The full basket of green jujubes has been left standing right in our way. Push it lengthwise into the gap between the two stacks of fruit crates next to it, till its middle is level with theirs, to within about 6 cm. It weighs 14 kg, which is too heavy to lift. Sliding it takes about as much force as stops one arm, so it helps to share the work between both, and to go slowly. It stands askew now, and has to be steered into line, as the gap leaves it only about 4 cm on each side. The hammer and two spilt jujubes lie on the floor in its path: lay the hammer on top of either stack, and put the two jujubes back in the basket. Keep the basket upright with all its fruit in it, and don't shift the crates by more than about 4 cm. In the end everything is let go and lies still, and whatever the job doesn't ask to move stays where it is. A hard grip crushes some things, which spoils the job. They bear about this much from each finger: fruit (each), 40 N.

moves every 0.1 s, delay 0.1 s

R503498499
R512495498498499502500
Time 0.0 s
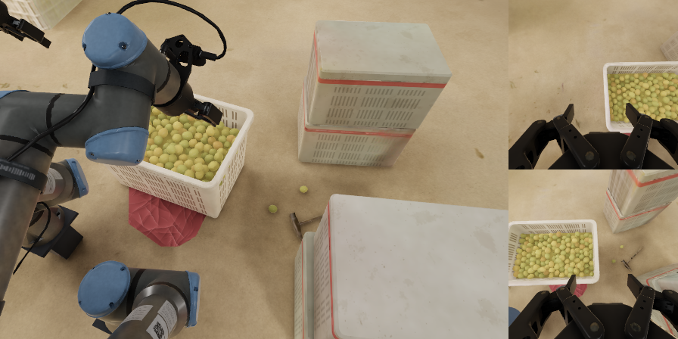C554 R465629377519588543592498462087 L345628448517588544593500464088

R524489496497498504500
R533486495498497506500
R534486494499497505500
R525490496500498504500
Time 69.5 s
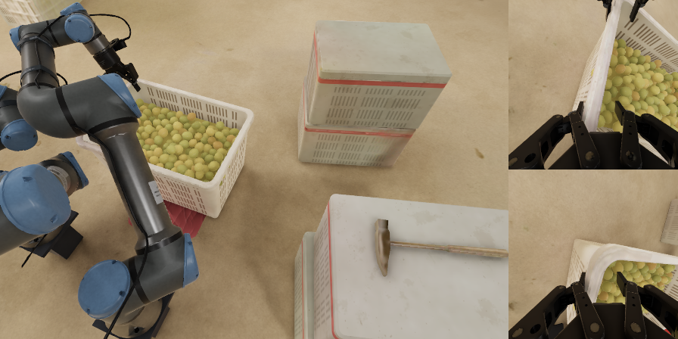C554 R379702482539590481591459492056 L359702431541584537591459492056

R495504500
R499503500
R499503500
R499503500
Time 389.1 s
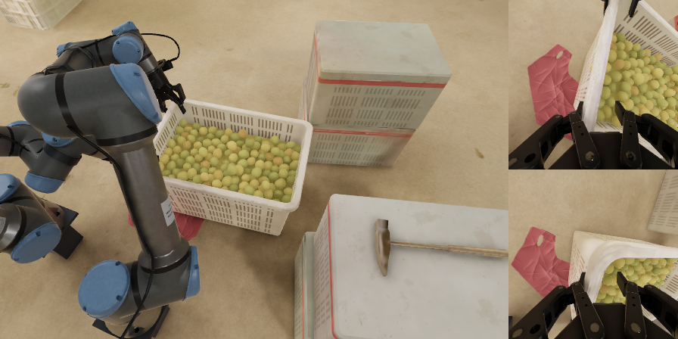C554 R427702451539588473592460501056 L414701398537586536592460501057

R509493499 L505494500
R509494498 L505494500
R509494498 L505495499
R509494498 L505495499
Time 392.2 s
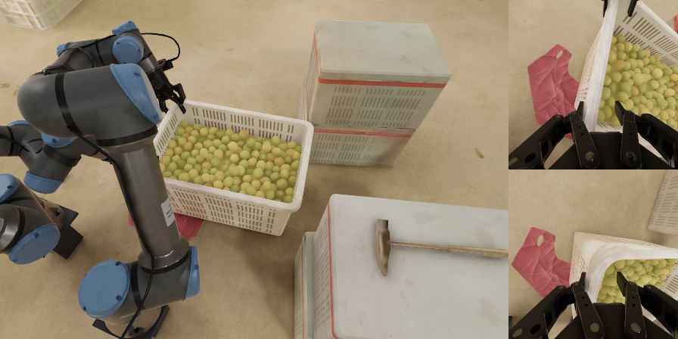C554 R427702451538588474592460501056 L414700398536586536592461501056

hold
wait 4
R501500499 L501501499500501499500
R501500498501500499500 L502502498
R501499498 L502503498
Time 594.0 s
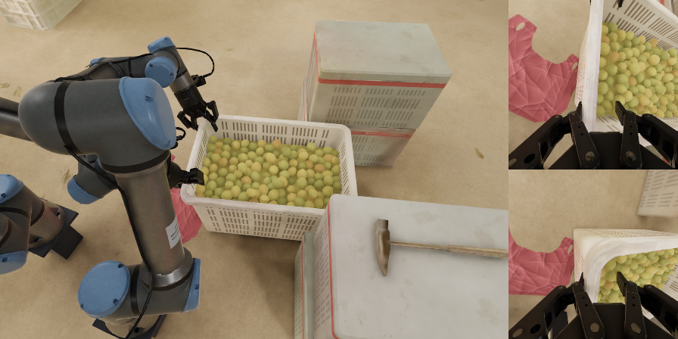C554 R458702430538588472592461500056 L452701376536587532592462500058

hold
hold
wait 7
L499502501
R501499500500500498500 L499503501
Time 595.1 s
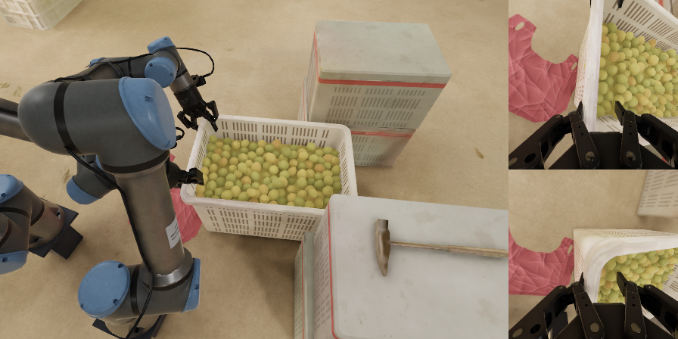C554 R458702430538588472592461500056 L452700376537587532592461500056

R501498500 L498504501
R501498499 L498505501
R502498499 L500503501
R503498499 L502501500
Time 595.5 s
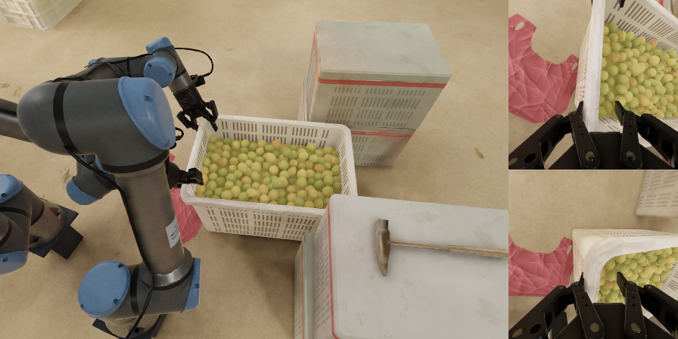C554 R458702430539588472591459500056 L452701377538587532592460500056

R504498499 L503498499
R505498499 L502498499
R506497499 L502498500
R506497499 L503498500
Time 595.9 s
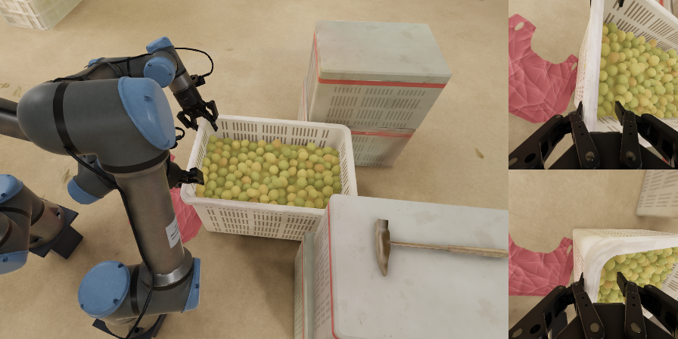C554 R458702430539588472592460500056 L452701377537587532592461500056

R507497499 L503498500
R507496499 L503497500
R507496499 L503497500
R508495499 L504496500
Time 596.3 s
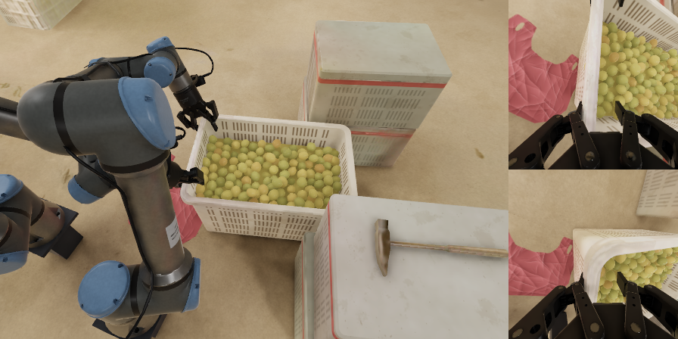C554 R458702430539588472592460501057 L452701377537587532592461500057

R508495499 L504496500
R508494499 L504495499
R508494499 L504495499
R508494499 L504495500
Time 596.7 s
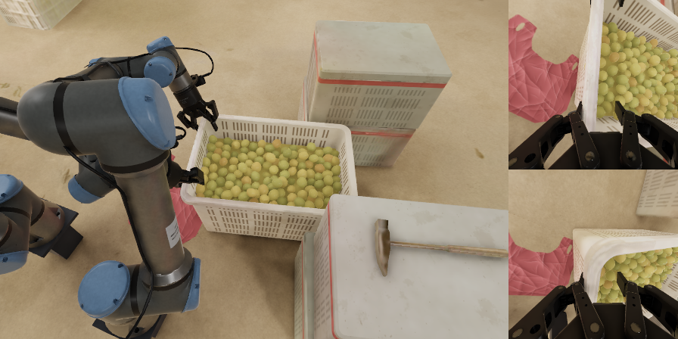C554 R458702430539588472592460501056 L452701377536587532592462500057

R509494499 L505494500
R509493499 L505494499
R509493499 L505494499
R509493499 L505494499
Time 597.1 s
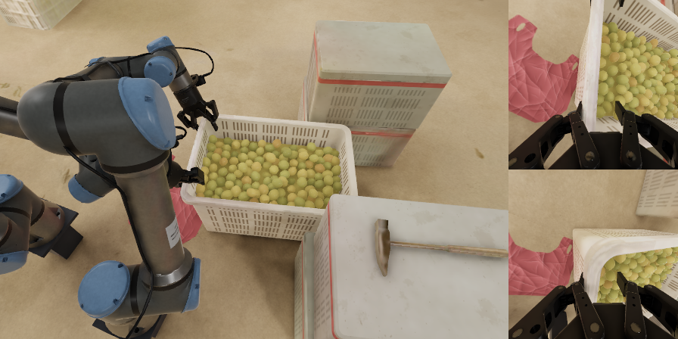C554 R458701430539588472592460501057 L453700377536588532592462500057

R508494499 L504495499
R509494499 L505495499
R509495499 L505495499
R509495499 L505496499
R508495499 L505496499
R509496499 L505496499
R509496499 L505496499
R509496499 L505496499
R509496498 L505496499
R509495498 L506496499
R509496498 L506496498
R509496498 L505497499
R509496498 L506497499
R509496498 L506497499
R510496498 L506496499
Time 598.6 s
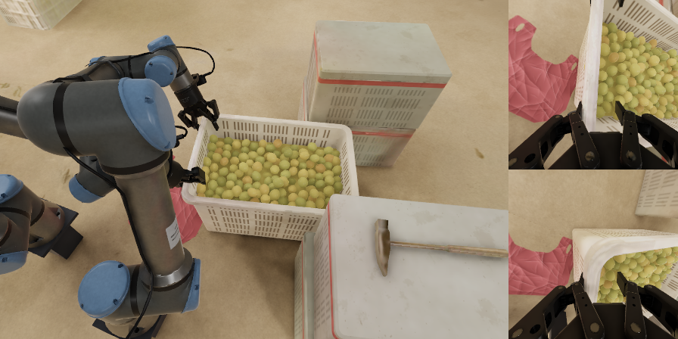C554 R459701430538588472592460500057 L453700376536587532592462500057

R510495498 L506496499
R509496498 L506496499
R509495498 L506496499
R500500500500500500500 L500500500500500500500
